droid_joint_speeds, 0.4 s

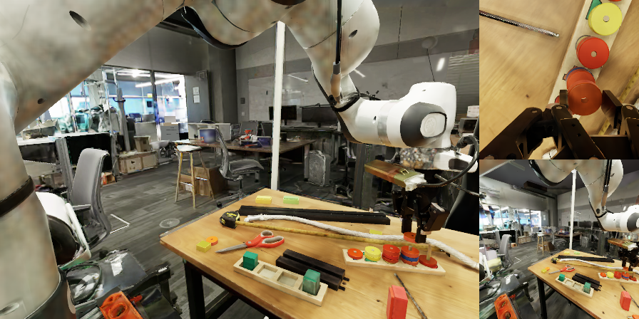R joints -7 52 -8 -80 8 132 18, 710 -161 88, -1 0 -100, 57 82 -1, 35. Camera 65 -299 395, 62 76 -21, 77 -64 -3

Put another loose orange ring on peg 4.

[0.00, 0.05, 0.00, 0.01, 0.01, 0.03, 0.00, 1.00]
